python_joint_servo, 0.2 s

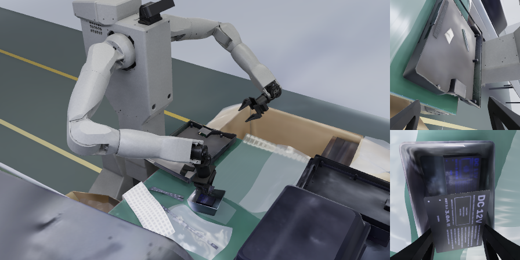R joints -66 -59 90 103 49 45 47, 540 -227 114, 11 17 -98, -16 98 15, 48. L joints 40 72 -70 -85 52 33 87, 412 332 137, -40 -83 -40, -56 -13 82, 71. Camera 1219 -1352 1309, -45 69 -56, 83 55 0
right.servo_j([-1.145, -1.027, 1.571, 1.790, 0.852, 0.777, 0.815])
right.gripper.move(0.048)
left.servo_j([0.700, 1.248, -1.221, -1.489, 0.906, 0.579, 1.518])
left.gripper.move(0.071)

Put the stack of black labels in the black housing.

right.servo_j([-1.137, -1.023, 1.577, 1.783, 0.867, 0.768, 0.797])
right.gripper.move(0.043)
left.gripper.move(0.072)
